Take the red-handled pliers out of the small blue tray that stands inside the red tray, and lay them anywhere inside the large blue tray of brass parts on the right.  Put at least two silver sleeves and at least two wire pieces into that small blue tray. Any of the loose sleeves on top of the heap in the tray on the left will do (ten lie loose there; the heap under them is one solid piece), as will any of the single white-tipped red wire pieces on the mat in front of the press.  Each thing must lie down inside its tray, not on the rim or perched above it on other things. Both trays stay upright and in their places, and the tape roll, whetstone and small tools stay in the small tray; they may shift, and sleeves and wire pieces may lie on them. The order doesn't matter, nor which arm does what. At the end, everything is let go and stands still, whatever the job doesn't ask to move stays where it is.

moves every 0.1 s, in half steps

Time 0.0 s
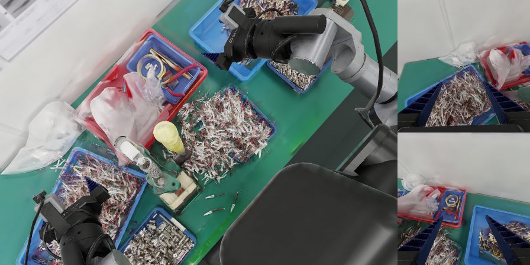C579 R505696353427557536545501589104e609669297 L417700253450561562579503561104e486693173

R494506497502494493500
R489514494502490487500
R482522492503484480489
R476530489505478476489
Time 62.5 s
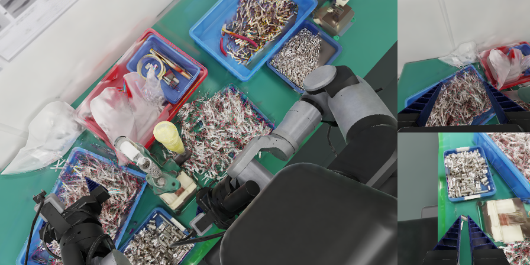C579 R498739234455579460433500575017e574675306 L417700253450561562579503561104e486693173

R552492541
R551492545
R547492550500500497490
R541492555502504496490
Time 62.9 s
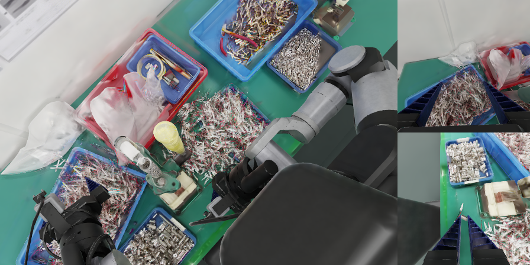C579 R508737244456580460434501575017e585665313 L417700253450561562579503561104e486693173

R535490558503506497490e552452520
R532490558502508496490e548452516
R528490562503510494490
R522490567503512494490
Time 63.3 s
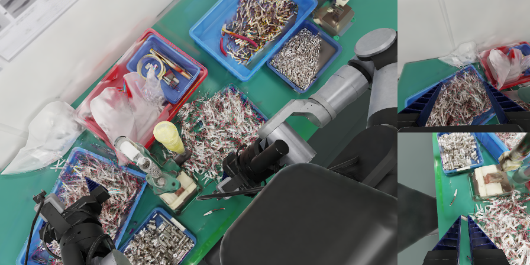C579 R515736257457583464439502579017e594655317 L417700253450561562579503561104e486693173

R519488567504512493490
R513490570507514493490
R509488568506516495490
R506488568504518493490
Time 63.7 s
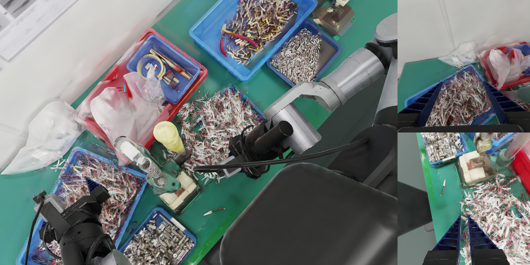C579 R519734270458586471448503585017e598645320 L417700253450561562579503561104e486693173

R503490571506518492490
R500490574507520493490
R499490575507522493490
R493492572506522495490
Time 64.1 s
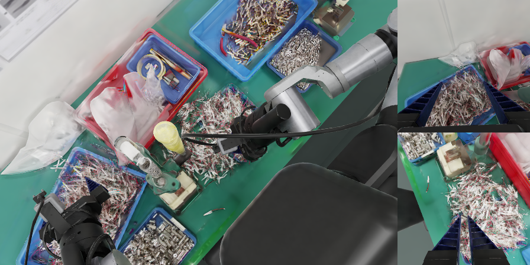C579 R519732285459589481462502592017e599639322 L417700253450561562579503561104e486693173

R486492573504522496490
R481492573503526494490
R475492573504528496490e491506503
R468492565503526497490e489514502
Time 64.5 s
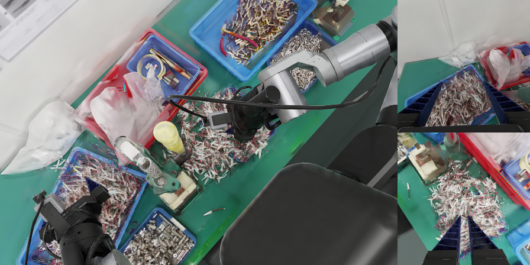C579 R515730299460591490480502598017e597637323 L417700253450561562579503561104e486693173

R464494561500528497490
R457494562501528499490
R454494559501528499490
R454494557500530500490
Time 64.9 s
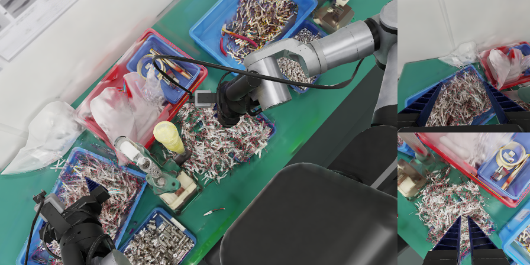C579 R507729311460592498501502600017e592641324 L417700253450561562579503561104e486693173

R454494557500530503490
R454494557500528503490
R453494555499528501490
R453494555500528503490
